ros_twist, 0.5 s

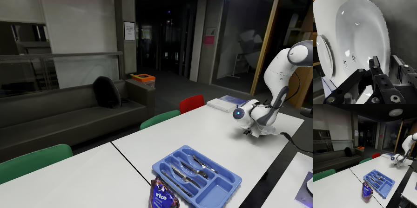R 435 -310 41, -5 -80 -59, 2 59 -81, 27. Camera 83 894 654, 72 -58 -38, -62 -78 3

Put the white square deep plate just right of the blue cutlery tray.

twist: {linear: {x: -0.001, y: -0.005, z: -0.004}, angular: {x: 0.00, y: 0.00, z: 0.01}}
gripper: {position: 0.026}
